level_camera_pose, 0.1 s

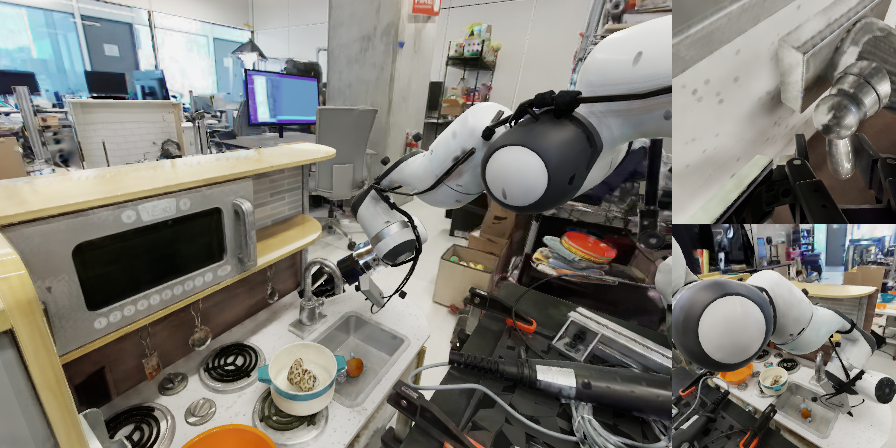R -59 494 731, -83 56 -9, -42 -72 -55, 38. Camera 604, 1 37 93, 100 -4 0
R485623433417556491458428445038

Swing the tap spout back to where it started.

R488621433418556490459429443037
